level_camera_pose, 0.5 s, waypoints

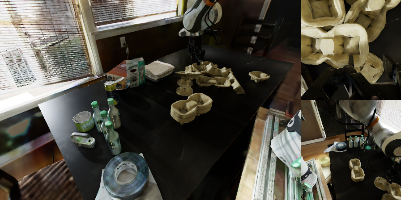R 269 355 883, 16 98 8, 36 1 -93, 52. Camera 540, -2 58 81, 100 4 0
R567589471516598508536501407052

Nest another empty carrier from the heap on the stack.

R571613472515598508535503406052
